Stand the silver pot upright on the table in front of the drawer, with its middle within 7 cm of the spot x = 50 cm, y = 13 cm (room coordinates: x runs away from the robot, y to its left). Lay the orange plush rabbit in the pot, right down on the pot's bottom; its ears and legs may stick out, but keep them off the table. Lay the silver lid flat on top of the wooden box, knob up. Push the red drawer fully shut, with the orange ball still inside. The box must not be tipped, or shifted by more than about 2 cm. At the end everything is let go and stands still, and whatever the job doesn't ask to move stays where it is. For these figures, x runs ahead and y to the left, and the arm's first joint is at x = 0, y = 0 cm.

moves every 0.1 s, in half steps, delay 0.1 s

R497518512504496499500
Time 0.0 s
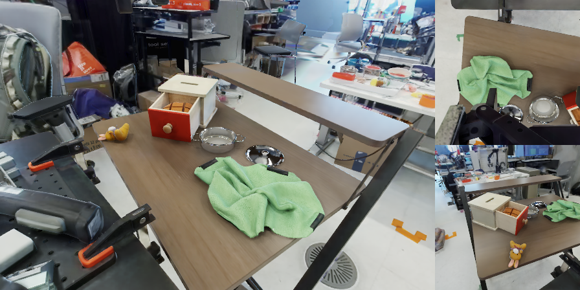C532 R474509346512598487428518567088e387401275

R496536522506492500500
R493560538511486499493
R490578547515482500493
R490578547515482500495
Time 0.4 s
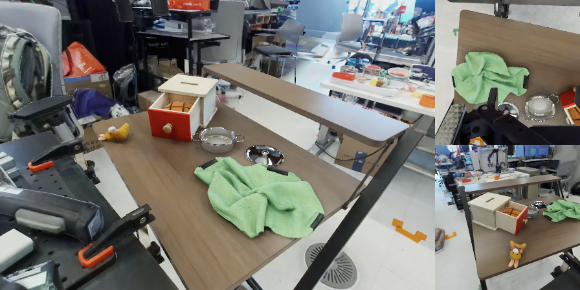C532 R473514349514599491426517565084e388401276

R490582549516480503495
R491582554516480503495
R493582554518480501500
R492586556518480501495
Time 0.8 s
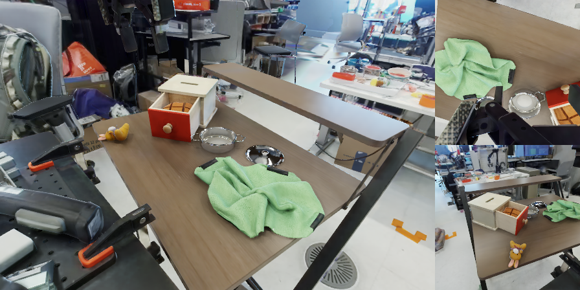C532 R472525356515599499420513559076e393401280

R492590556518480501495
R493588554516480501500
R492590556516480501495
R494590557516478501495
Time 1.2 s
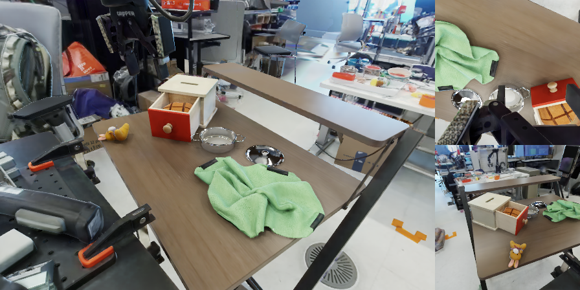C532 R470537364515598509415508552070e400403287

R494588555516478501500
R496590555516480501495
R496592557516480501495
R498590558515480498500
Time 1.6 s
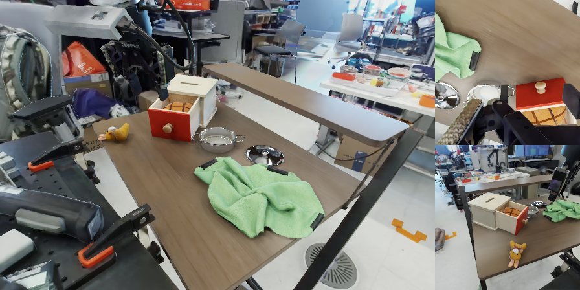C532 R467549371514597519410504543063e409407296

R504592557517480499495
R510588557517482499495
R515582554515484500500
R519570549513488500500
